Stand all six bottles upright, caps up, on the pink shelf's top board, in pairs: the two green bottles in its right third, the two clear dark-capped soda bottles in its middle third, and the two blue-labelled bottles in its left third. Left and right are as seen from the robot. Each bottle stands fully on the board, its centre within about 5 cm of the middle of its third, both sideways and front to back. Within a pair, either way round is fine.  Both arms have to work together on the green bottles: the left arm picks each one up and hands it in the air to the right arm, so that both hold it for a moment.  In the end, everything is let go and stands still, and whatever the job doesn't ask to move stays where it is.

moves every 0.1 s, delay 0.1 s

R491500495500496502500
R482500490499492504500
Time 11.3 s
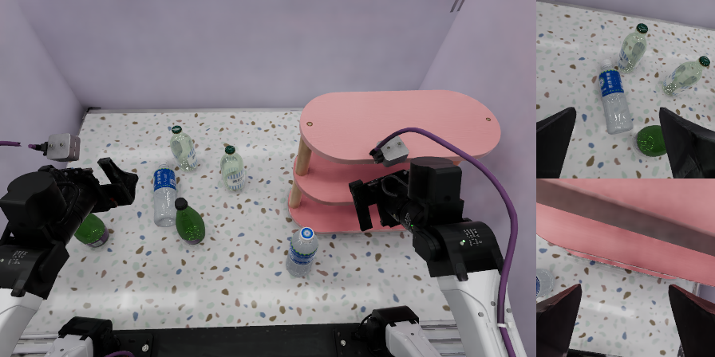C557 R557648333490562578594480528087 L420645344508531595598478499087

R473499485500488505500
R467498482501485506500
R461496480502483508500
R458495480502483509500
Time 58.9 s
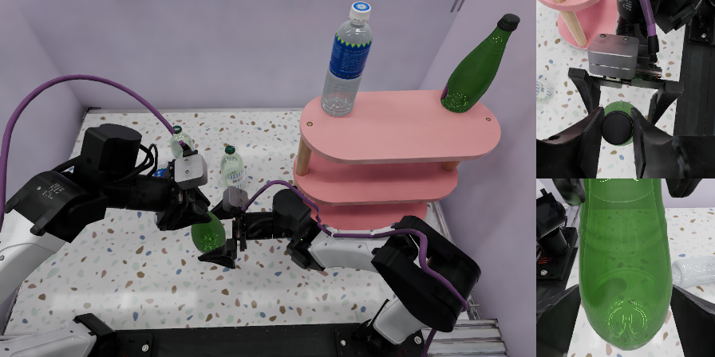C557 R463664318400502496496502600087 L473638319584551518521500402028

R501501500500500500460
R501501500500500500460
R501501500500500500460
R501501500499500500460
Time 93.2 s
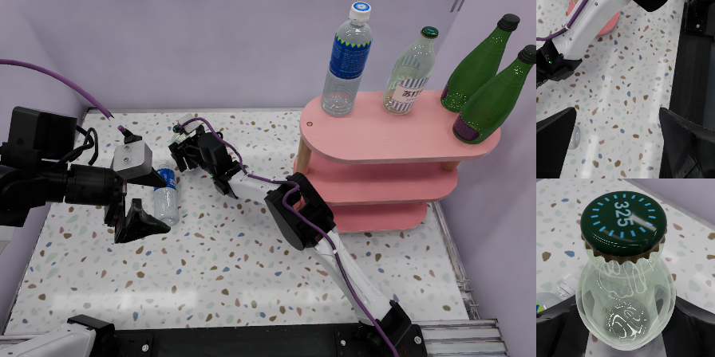C557 R435693403428517567568500573059 L456628318582552523528499404086

R523352489515508514490 L481526536492467506500
R539337477518512517490 L479528538491465506500
R552333465519514518490 L478530537491465506500
R553332461520515520490 L478528536492465505500
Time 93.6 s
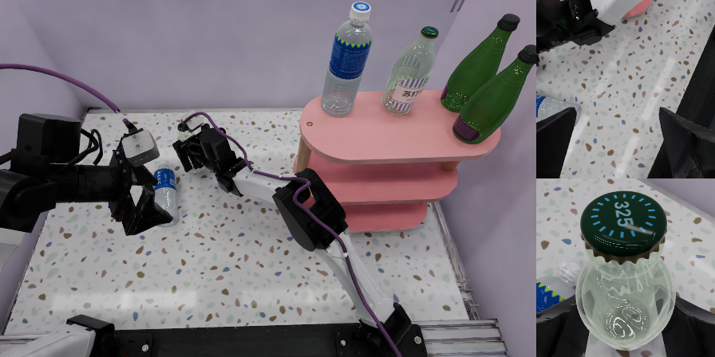C557 R446684396435526572574499567059 L451636326570560540554493416086

R551342457519515520490 L478528536492465505500
R549358452517515519490 L478528536492465506500
R548376447514515517490 L478529536492465506500
R549390443512515514490 L479531535492466506500
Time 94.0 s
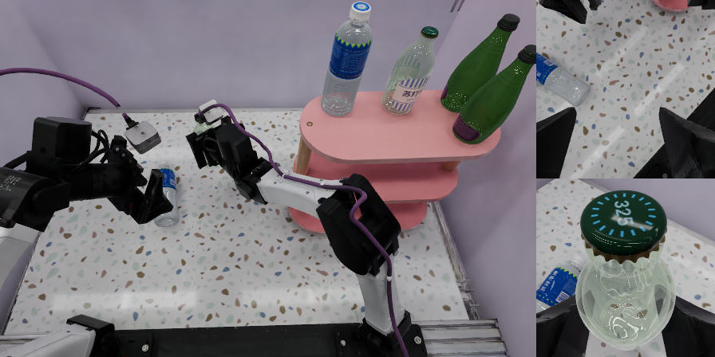C557 R460663384444522580581498558059 L446643333554566551574490434086

R551402441509515512490 L480533533492466506500
R553411439507516510490 L481531532492467506500
R557417439506517509490 L482531532492467506500
R559422439505518507490 L482531531492467506500
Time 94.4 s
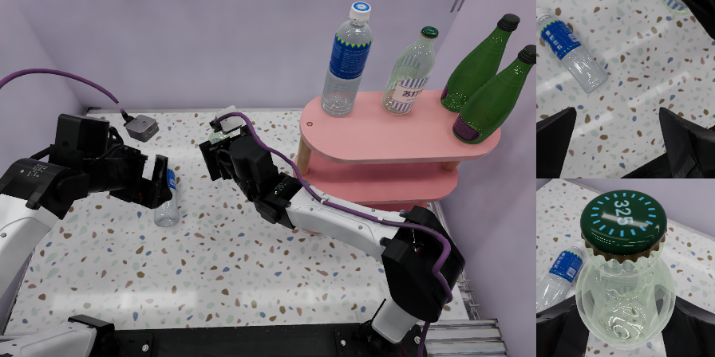C557 R476647363454523586588496548059 L439653343530576558593490464086

R562427440505518506490 L482531530493468507500
R565432442504519505490 L483529529494468507500
R568437444504519504490 L484527530495469507500
R571441446504519503490 L485524531496470506500
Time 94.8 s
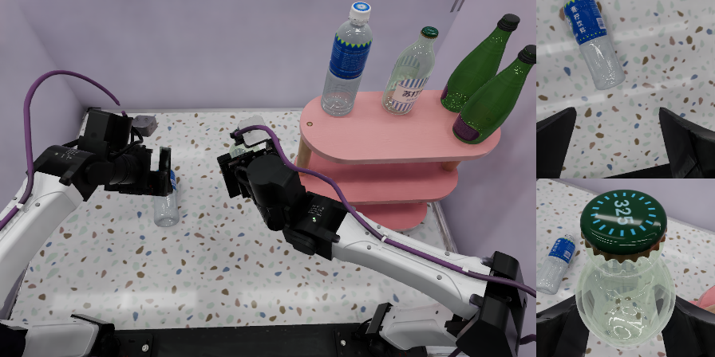C557 R489635347464523590592493539059 L434663348512583554599493489086

R575440452504518502490 L489520533498474505500
R578436458505517503490 L492518533500478504500
R582428466506517505490 L495518528502485504500
R585425471507517508490 L496519524503490503500
